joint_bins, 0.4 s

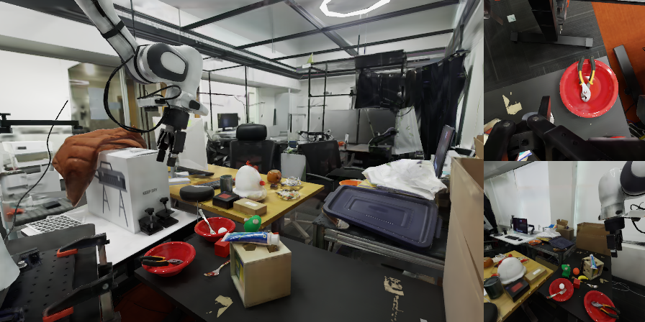R joints 7 0 9 -135 5 117 9, 394 128 381, -32 -2 -95, -5 100 0, 87. Camera 205 -571 519, 55 82 -19, 83 -56 -2

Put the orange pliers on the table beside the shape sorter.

132 150 130 127 123 148 136 255
